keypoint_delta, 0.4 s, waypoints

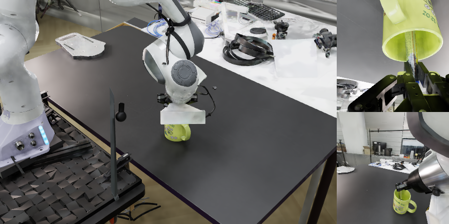R 27 782 1133, -4 75 66, -100 -2 -5, 17. Camera 907, 0 59 81, 100 0 0

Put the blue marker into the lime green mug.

R501502500487502496520504498
